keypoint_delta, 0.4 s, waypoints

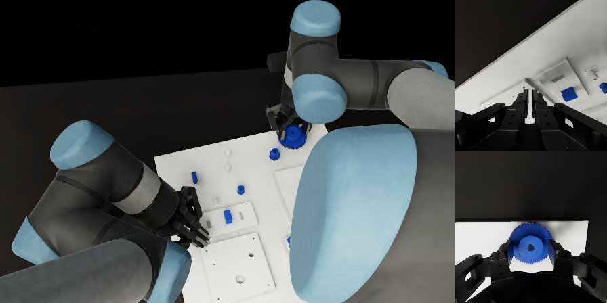R 140 717 550, 0 100 0, 96 0 26, 45. L -53 705 300, 53 84 -11, 34 -10 93, 6. Camera 755, 0 82 57, 100 0 0

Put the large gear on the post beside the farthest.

R500500500504500501496500499 L484509480510493509521490519
